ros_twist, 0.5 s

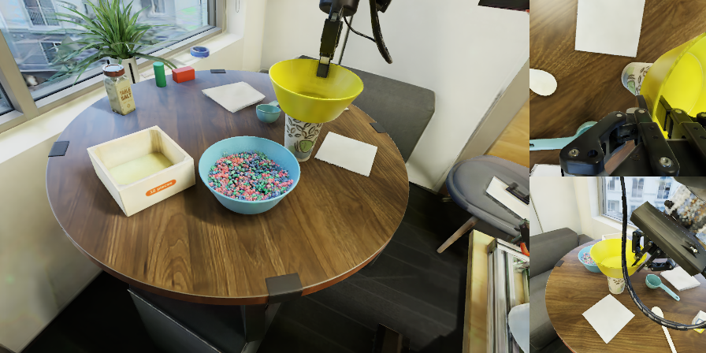R 601 -78 161, -13 41 -90, -23 87 43, 17. Camera 409 500 391, 34 -66 -67, -85 -53 9

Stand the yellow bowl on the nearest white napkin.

twist: {linear: {x: 0.001, y: 0.000, z: 0.003}, angular: {x: 0.00, y: -0.01, z: 0.00}}
gripper: {position: 0.000}
